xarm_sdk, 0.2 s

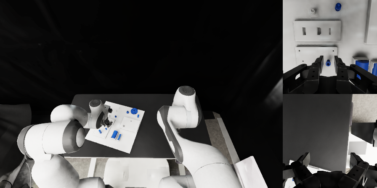R 334 -258 313, 0 0 -100, -100 3 0, 85. L 472 227 62, 2 0 -100, -34 -94 -1, 24. Camera -62 -61 1132, 62 0 -79, -3 -100 -2
right.set_servo_cartesian([334.3, -257.8, 313.0, -179.7, 0.2, -91.9])
right.set_gripper_position(849)
left.set_servo_cartesian([472.1, 227.3, 62.5, -179.3, -1.2, -20.0])
left.set_gripper_position(243)

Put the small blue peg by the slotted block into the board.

left.set_servo_cartesian([500.7, 211.0, 67.1, -179.5, -0.9, -19.9])
left.set_gripper_position(242)
